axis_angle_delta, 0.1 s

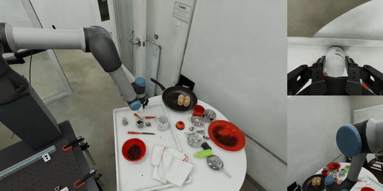R 640 -25 52, -1 0 -100, 91 -42 -1, 39. Camera 175 -684 1019, 42 56 -71, 80 -60 0

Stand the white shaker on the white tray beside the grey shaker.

position: -0.2 -0.1 2.4; rotation: -0.24 -0.30 -0.92 1.4; gripper: 0.0
